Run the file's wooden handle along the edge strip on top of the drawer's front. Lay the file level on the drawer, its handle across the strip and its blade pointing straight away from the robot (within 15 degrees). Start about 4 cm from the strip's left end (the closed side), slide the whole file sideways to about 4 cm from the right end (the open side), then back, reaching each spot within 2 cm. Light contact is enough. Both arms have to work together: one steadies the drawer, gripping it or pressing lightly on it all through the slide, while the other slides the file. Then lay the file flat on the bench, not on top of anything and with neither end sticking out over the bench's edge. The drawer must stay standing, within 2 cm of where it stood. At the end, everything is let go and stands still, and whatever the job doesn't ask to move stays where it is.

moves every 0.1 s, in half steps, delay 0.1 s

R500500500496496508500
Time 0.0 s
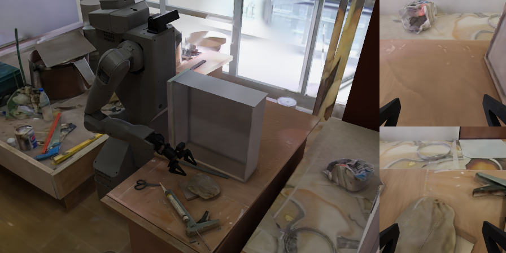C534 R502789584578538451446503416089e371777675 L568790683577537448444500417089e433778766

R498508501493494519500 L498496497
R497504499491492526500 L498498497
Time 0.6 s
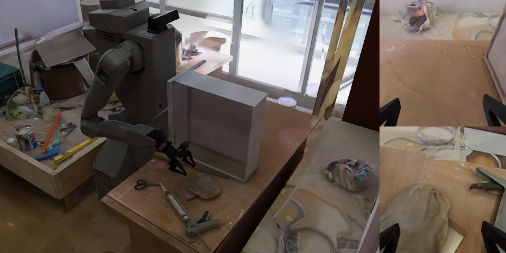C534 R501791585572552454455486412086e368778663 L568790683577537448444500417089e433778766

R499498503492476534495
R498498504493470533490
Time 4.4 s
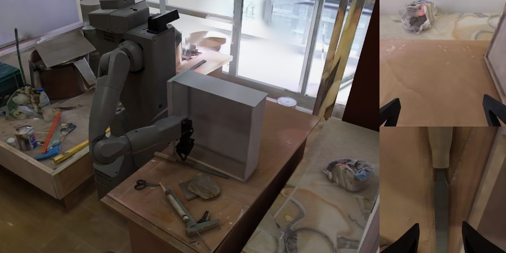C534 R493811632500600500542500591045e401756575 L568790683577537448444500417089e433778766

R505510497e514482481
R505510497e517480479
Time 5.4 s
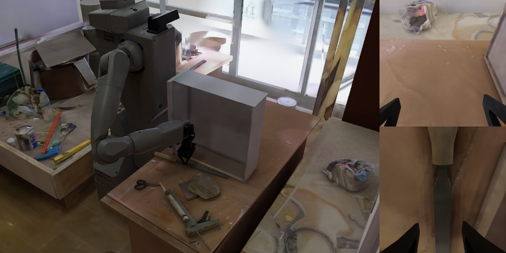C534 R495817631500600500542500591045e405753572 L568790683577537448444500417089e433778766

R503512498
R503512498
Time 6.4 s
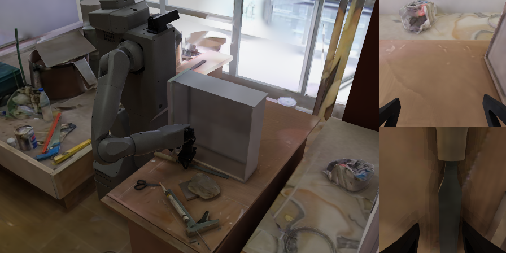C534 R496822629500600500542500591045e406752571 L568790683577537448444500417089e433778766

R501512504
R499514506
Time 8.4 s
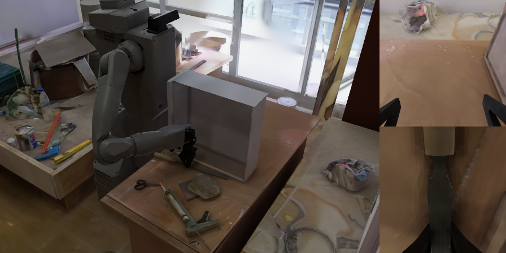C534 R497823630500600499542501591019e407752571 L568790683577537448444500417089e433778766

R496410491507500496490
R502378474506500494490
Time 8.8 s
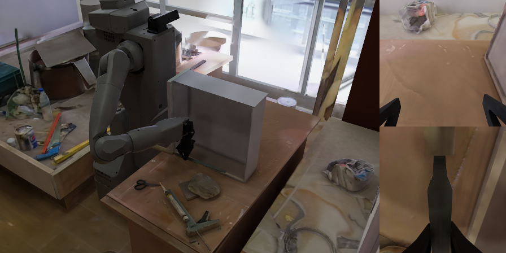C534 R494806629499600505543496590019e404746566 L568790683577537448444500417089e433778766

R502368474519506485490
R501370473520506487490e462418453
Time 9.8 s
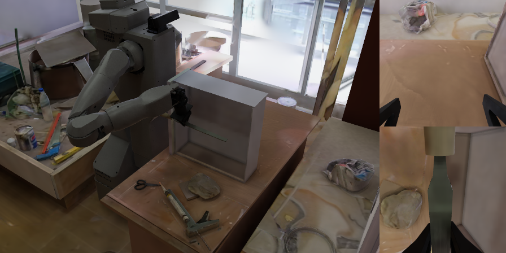C534 R493743619515594530551466579019e393713550 L568790683577537448444500417089e434778768

R508364476497502495490 L487484492496516498487
R507366474497502495490 L481478486492522496487e522492551
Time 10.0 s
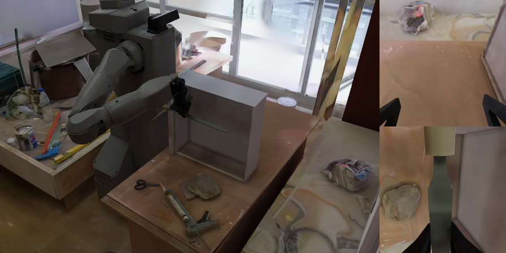C534 R493731618515594530551466579019e395708549 L567789681575537445441499419086e435777770

R511364476498502494490 L476470485491530494479e530488564
R511364476497502492490 L472468483491536494486
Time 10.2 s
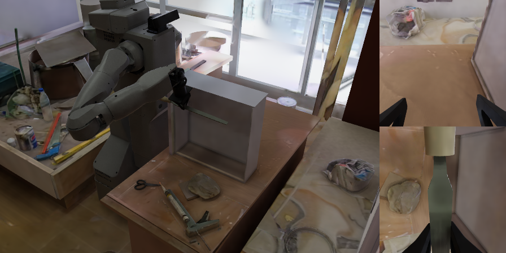C534 R493718616515594529552467579019e397703547 L565787679570533437434497425072e437777774

R523368499498500494490e557434484 L470460479490540492475
R532370519498500494490e580428487 L468456478489542491483
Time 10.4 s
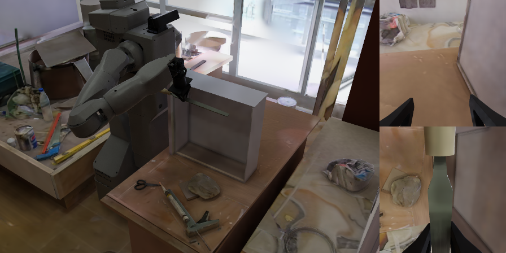C534 R493706614517594529552467579019e400699546 L562784677562530427425495434056e440775780

R554400560493500500490e637432493 L465454476489546491471
R573416598488500503490e687430503 L462452475487548492481
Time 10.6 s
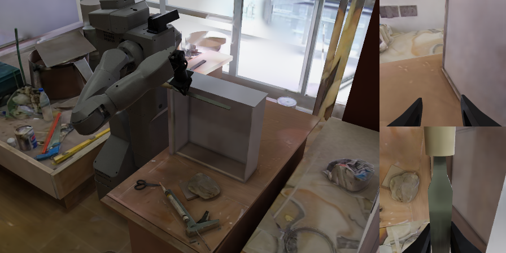C534 R495700615516594528552467579019e405695545 L558779674550524417415494447037e445774786

R589448630478498507490e723416517 L462452475487548492475
R596478652472496512490e743398537 L466450474486546490486
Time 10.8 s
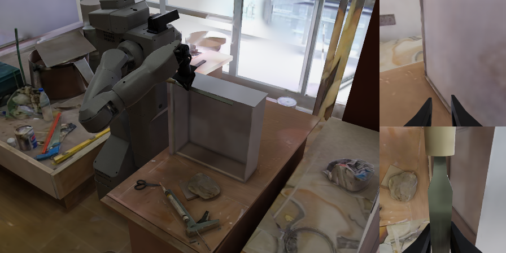C534 R499696620515595527553470579019e415692545 L553774671535519408407494463017e451773791

R601498663465496516490e755378559 L469454475486546490488
R609510675460498519490e765358583 L472456476486544490500
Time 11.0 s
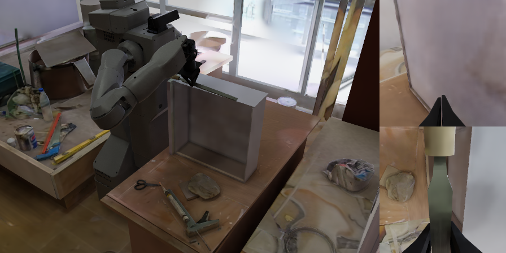C534 R504696627512597523554474580019e427688546 L549769669520513403402495479001e458772795

R610518679457498519490e759352601 L475458476489540491500
R609524682457498519490e753350620 L473462477490536492500
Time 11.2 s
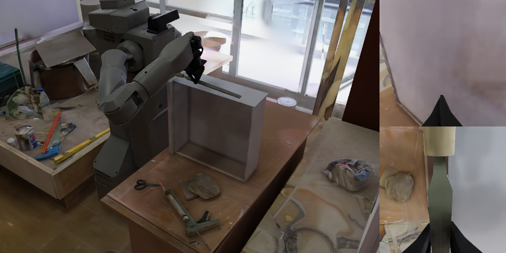C534 R508696634508598519554480582019e438684548 L546765666505508400400497494000e465772796

R605528675461498517490e730352626 L481468482494522494500
R600530669463500513490e709356630 L486474486498510497500
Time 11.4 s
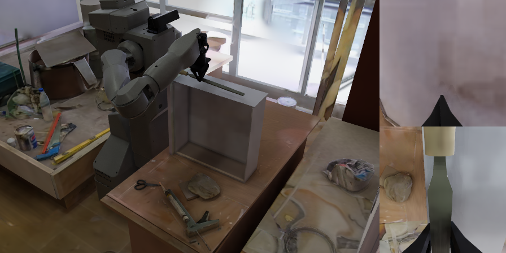C534 R513697641504599515554485583019e449679552 L543761664494505400400499506000e471772796

R590528649469500508490e675362622 L486480490
R578524631474500505490e641368611 L487484492
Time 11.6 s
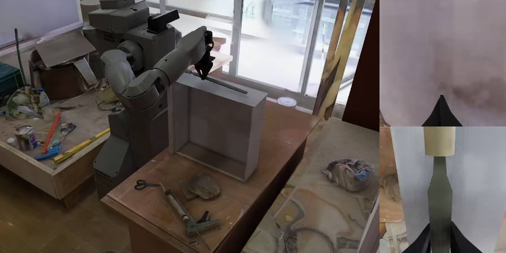C534 R517699648501599510554491584019e458673556 L542759663492504400400501508000e473772796

R559518600479500502490e603394590 L495492496
R541508569484500498490e569422564 L499496498
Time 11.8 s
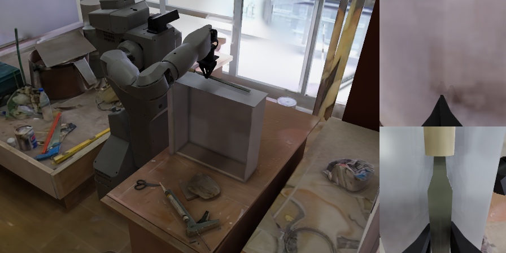C534 R522701656499600505555496584019e467666562 L541758662491504401400500509000e473772796

R523496538491498497490e537454538
R511490512
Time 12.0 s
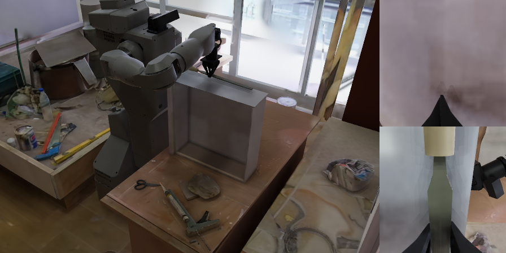C534 R525703663498600500554500584019e473660568 L541758662491504401400500509000e473772796

R507490493
R507494493
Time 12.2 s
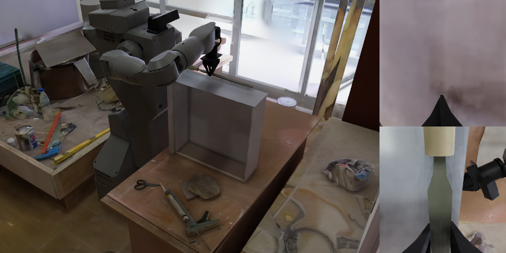C534 R525702664499600500554501584019e475658569 L541758662491504401400500509000e473772796

R505496497
R505496497
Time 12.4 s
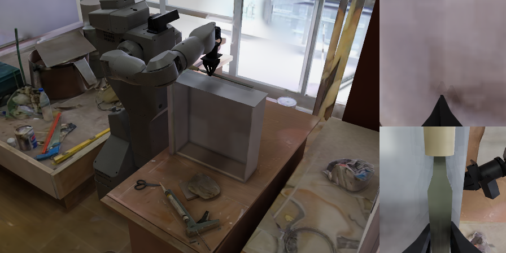C534 R525702664499600500554501584019e474658569 L541758662491504401400500509000e473772796

R503496498
R504496499
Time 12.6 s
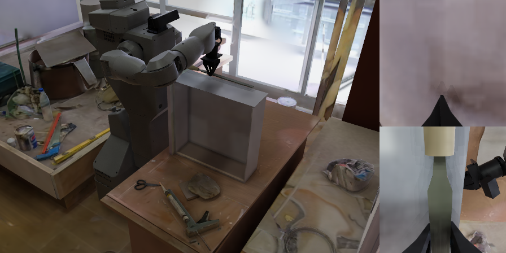C534 R525702663499600500554501584019e474658569 L541758662491504401400500509000e473772796

R503496501
hold
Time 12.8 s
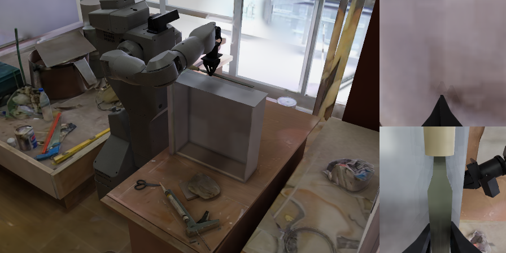C534 R526702663499600500554500584019e474658569 L541758662491504401400500509000e473772796

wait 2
R500502500 L498500497
R502502499 L497500495
R503506498e485456503 L496500493
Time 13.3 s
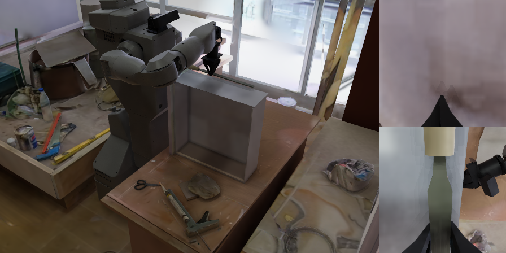C534 R526702663500600500554500584019e474658569 L540758662491504401400500509000e473772796

R505508497e482442505 L496500493
R508502494e480440506 L496500493
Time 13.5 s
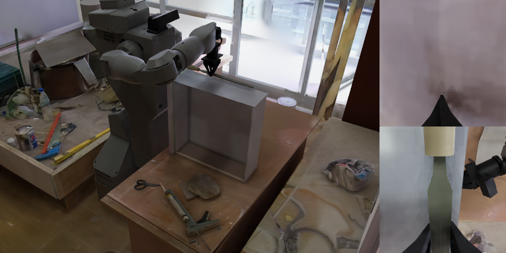C534 R526703663499600501554500584019e473655569 L540758661491504401400500510000e473772796

R510496493 L496500493
R507500496 L496500493
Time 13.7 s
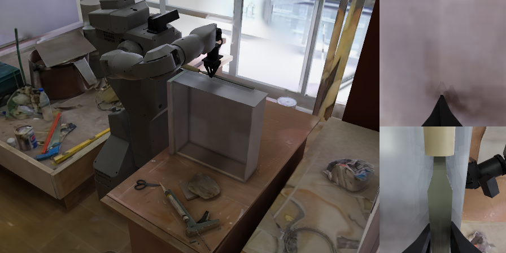C534 R527703663500600500554501584019e472650570 L539758661490504401400500510000e473772795

R502506496e492476503 L496500493
R502506496e491472504 L497500495
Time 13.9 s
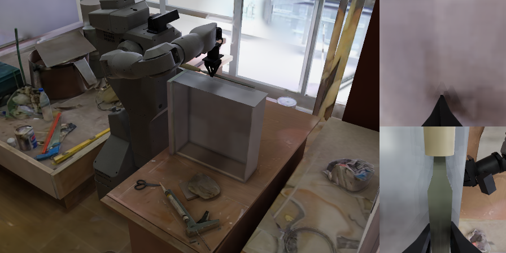C534 R527703663500600500554500584019e471648570 L539758660490504401400500510000e473773795

R502498496 L497500495
R503492501 L496500493
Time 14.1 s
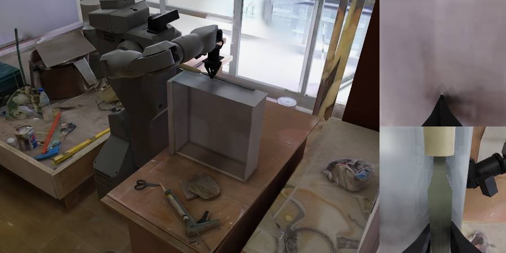C534 R527704662499600500554500584019e470646570 L539758660491504401400500510000e473773795

L496500493
L494500492
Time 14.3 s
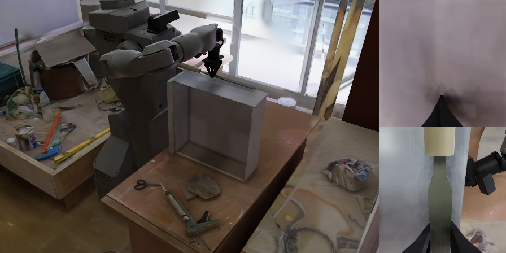C534 R528704662500600500554500584019e470646570 L539758659491504401400500509000e473773795

L500500500
hold
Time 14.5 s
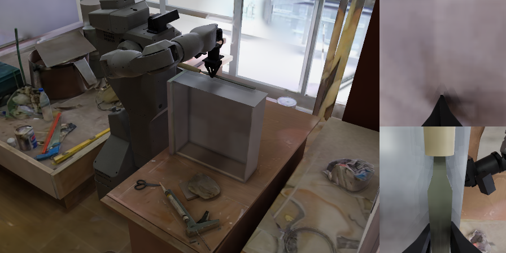C534 R528704662500600500554500584019e470646570 L539758659491504401400501509000e473773794

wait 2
R500506500496500493490 L499500498
R502510499492500488490
